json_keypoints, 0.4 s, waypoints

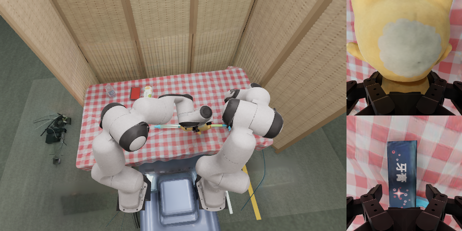R 456 -474 69, -3 8 -100, -95 -32 0, 72. L 374 -147 122, 27 13 -95, -94 -17 -29, 70. Camera -167 -38 1245, 48 1 -88, -1 -100 -2
{"right": {"points": [460.0, -483.3, 188.2, 500.2, -459.0, 68.5, 412.7, -488.4, 68.7]}, "left": {"points": [341.8, -163.4, 236.7, 331.2, -154.9, 109.2, 416.4, -139.9, 135.1]}}

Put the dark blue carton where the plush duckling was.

{"right": {"points": [463.4, -479.0, 150.7, 501.2, -451.0, 31.2, 414.4, -481.0, 32.0]}, "left": {"points": [341.7, -163.8, 236.9, 349.2, -152.2, 115.0, 397.5, -143.7, 129.5]}}
